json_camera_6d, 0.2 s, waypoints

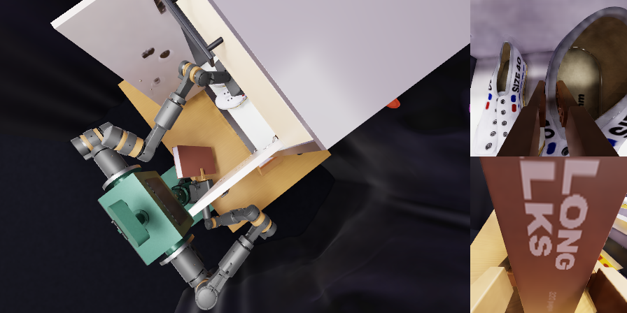R -195 80 1129, -21 -97 12, 81 -24 -53, 39. L 55 -336 889, 58 -31 76, 49 87 -2, 8. Camera 1323, 0 -4 -100
{"right": {"position": [-0.195, 0.080, 1.129], "rotation": [-0.543, 0.009, -0.840, 0.813, -0.242, -0.529], "gripper": 0.039}, "left": {"position": [0.055, -0.336, 0.889], "rotation": [0.652, -0.387, -0.652, 0.494, 0.869, -0.022], "gripper": 0.008}}

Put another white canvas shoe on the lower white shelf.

{"right": {"position": [-0.194, 0.024, 1.110], "rotation": [-0.712, 0.029, -0.702, 0.681, -0.213, -0.700], "gripper": 0.000}, "left": {"position": [0.086, -0.358, 0.906], "rotation": [0.650, -0.389, -0.653, 0.496, 0.868, -0.023], "gripper": 0.000}}
